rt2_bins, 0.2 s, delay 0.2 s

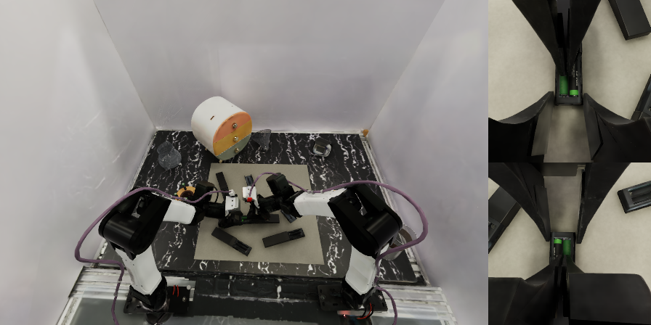R 274 11 36, -2 86 -52, 100 2 -1, 3. L 270 44 22, 1 -91 -41, -100 -1 -1, 34. Camera -81 8 817, 62 2 -78, -1 -100 -3

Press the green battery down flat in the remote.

0 131 129 141 133 121 128 250 128 128 128 128 128 129 203
